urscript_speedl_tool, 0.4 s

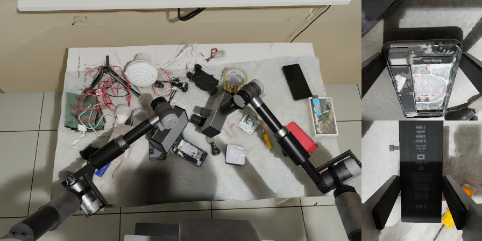R 114 1181 480, -28 95 12, 40 0 92, 37. L 5 1205 399, 19 97 -12, 54 -1 84, 67. Camera 1228, 1 92 38, 100 -2 0

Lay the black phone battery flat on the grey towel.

speedl(in_tool([0.023, 0.012, 0.039, 0.05, 0.00, -0.14]), a=5) # right
rq_move(255) # right
speedl(in_tool([-0.002, -0.015, 0.001, -0.05, 0.00, -0.23]), a=5) # left
rq_move(177) # left
